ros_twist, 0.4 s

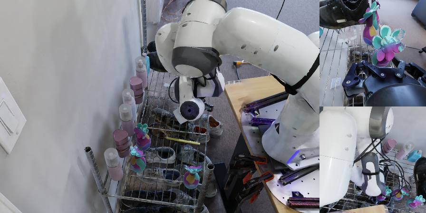R 202 -379 -180, -26 -65 -71, -93 37 0, 85. Camera 448 477 856, -5 -64 -77, -100 8 -1

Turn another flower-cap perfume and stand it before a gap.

twist: {linear: {x: 0.004, y: 0.000, z: -0.005}, angular: {x: 0.01, y: 0.00, z: 0.01}}
gripper: {position: 0.026}
